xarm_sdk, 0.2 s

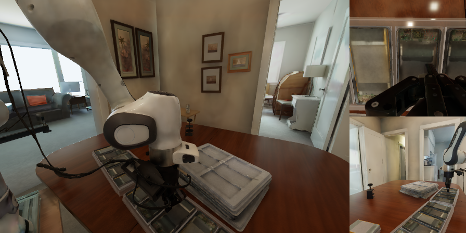R 382 -230 52, -1 -2 -100, -6 100 -2, 0. Camera 181 -494 438, 64 72 -29, 74 -67 -2
arm.set_servo_cartesian([382.4, -229.9, 52.2, -178.7, -0.6, -176.5])
arm.set_gripper_position(0)

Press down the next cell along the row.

arm.set_servo_cartesian([394.5, -243.7, 33.0, -179.5, -0.5, -176.0])
arm.set_gripper_position(3)
